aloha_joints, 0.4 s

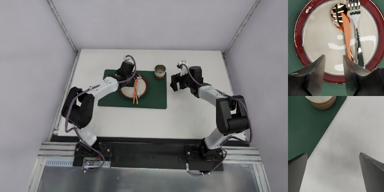R joints 12 95 52 6 -17 -9, 412 -172 96, 69 44 -57, 51 -86 -5, 86. L joints -29 100 68 -15 -13 -16, 403 126 101, 68 -11 -73, -13 -99 2, 27. Camera -166 15 950, 49 2 -87, 3 -100 -1
[-0.499, 1.749, 1.178, -0.260, -0.224, -0.278, 0.31, 0.209, 1.655, 0.903, 0.109, -0.299, -0.153, 0.99]

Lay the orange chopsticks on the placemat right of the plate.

[-0.573, 1.923, 1.378, -0.374, -0.352, -0.434, 0.30, -0.003, 1.450, 0.787, 0.122, -0.664, -0.306, 1.00]
